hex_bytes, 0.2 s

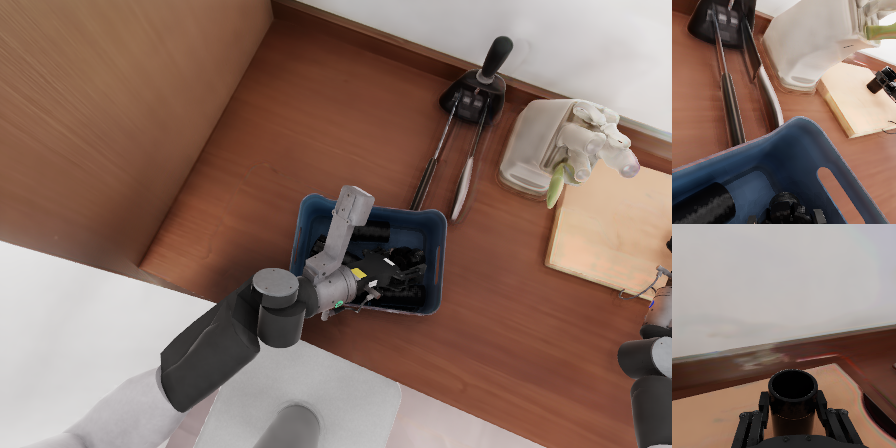R 625 695 177, 59 12 80, 80 4 -59, 43. L 119 722 128, 75 58 32, 64 -50 -59, 56. Camera 770, 0 97 26, 100 0 0

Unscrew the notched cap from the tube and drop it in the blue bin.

81B7F37B48008008003628117FF7CD7D780B7E5116
